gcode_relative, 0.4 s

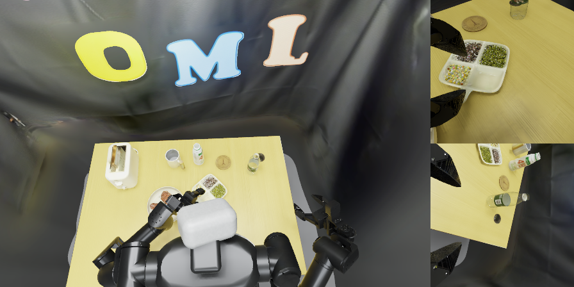R 270 -442 247, 77 31 -56, 37 -93 -1, 92. L 348 44 89, 33 -40 -86, -66 55 -51, 60. Camera -26 -30 1389, 47 -2 -88, -5 -100 -1

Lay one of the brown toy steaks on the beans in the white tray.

T2 G91 G1 X-6.4 Y86.9 Z-18.3 A14.1 B13.6 C9.9 S60.2
